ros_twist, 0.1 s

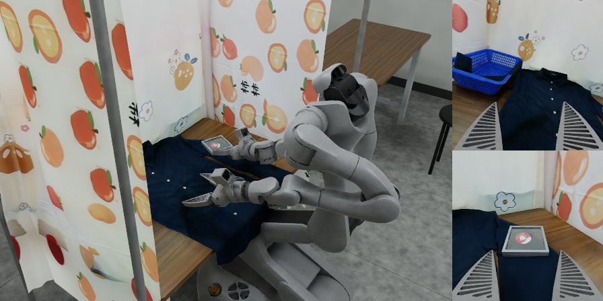R 510 -146 43, 81 -34 -47, -39 -92 0, 119. L 347 275 160, 92 4 -39, 15 -95 28, 119. Camera -527 1276 1236, 49 -67 -56, -81 -59 0

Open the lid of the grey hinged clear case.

right_twist: {linear: {x: 0.078, y: -0.035, z: -0.059}, angular: {x: 0.00, y: 0.00, z: 0.00}}
right_gripper: {position: 0.119}
left_twist: {linear: {x: 0.000, y: 0.000, z: 0.000}, angular: {x: 0.00, y: 0.00, z: 0.00}}
left_gripper: {position: 0.119}
